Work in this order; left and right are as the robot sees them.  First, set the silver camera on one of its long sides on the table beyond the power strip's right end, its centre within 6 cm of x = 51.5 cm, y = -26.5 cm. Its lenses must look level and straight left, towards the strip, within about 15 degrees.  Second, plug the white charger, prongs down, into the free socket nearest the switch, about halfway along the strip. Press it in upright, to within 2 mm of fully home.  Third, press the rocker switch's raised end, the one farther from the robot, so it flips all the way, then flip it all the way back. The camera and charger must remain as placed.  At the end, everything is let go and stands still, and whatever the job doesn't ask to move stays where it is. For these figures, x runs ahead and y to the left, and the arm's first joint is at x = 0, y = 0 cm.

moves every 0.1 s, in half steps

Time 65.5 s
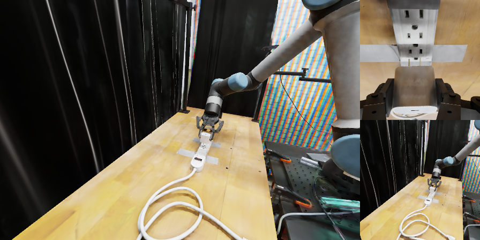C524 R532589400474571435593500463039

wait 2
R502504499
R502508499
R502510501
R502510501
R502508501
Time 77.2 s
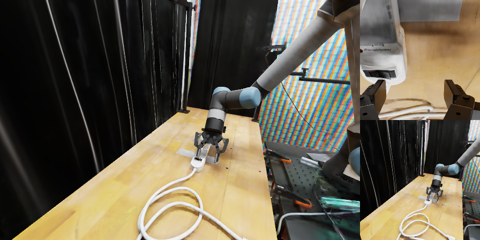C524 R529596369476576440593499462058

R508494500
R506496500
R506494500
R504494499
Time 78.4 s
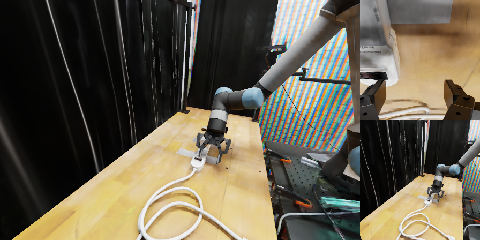C524 R531596368476576440593500462058

R500504500
R500504500
R500504500
R499504502
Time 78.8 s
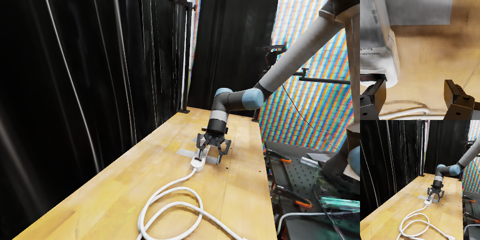C524 R531597368476576440593500462058

R499504502
hold
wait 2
R502490501
R502478501
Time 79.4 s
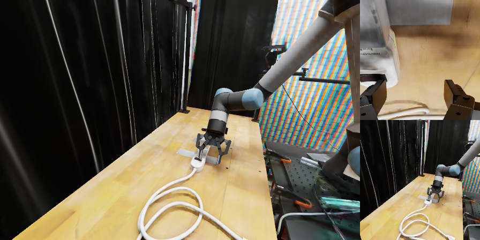C524 R531597368476576440593500462058

R501476502
R499472504502500501527
R498470508502500501527
R500462508502500501524
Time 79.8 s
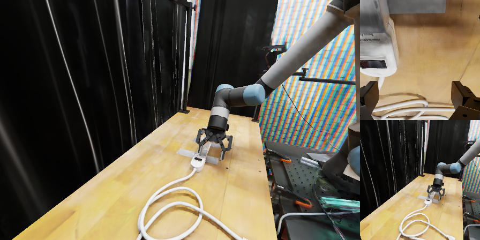C524 R532592368476576440593499462077

R499462510502500501513
R500460508
R497468510
R497470510
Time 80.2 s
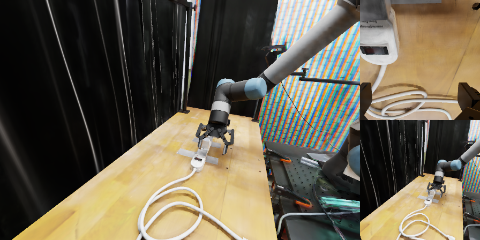C524 R532587369476576440593499462085

R499468512
R500460513
R500460515
R500460515
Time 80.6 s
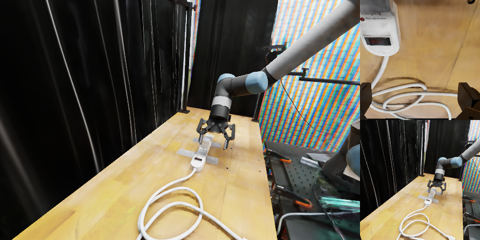C524 R533582370476576440593499462085

R499470512
R498482508
R496492505
R496492505
R496492505
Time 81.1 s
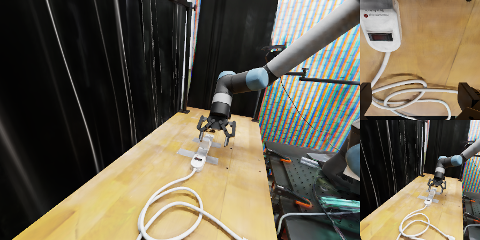C524 R533579371476576440593499462085

R497494503
R497496503
hold
hold
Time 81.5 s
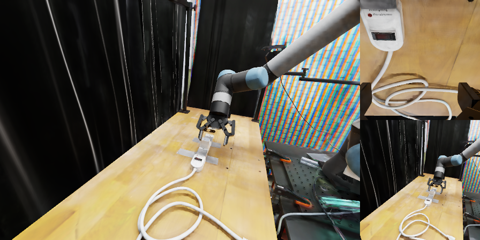C524 R532579371476577440593500462085

hold
hold
hold
hold
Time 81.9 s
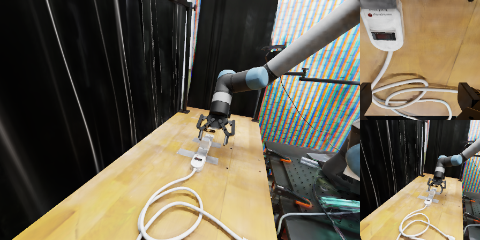C524 R532579371476577440593500462085

hold
hold
hold
hold
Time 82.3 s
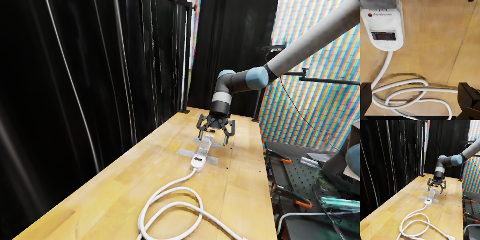C524 R532579371476577440593500462085

hold
hold
hold
hold
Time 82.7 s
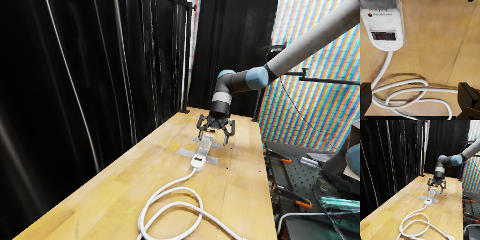C524 R532579371476577440593500462085

done
